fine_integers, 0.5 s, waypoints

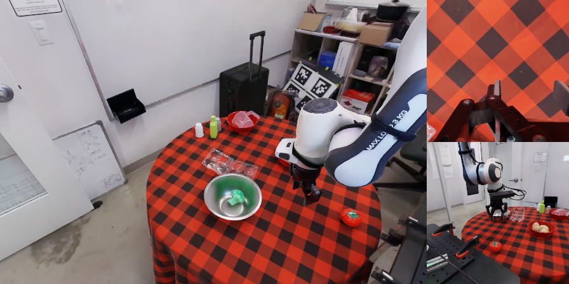R 458 -12 101, -4 -9 -100, -87 50 -1, 63. Camera 305 489 699, 58 -52 -63, -68 -73 -4
45847,-1246,10055,15392,-26524,873,6312

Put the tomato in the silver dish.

35762,-8092,10568,13822,-27943,328,7118
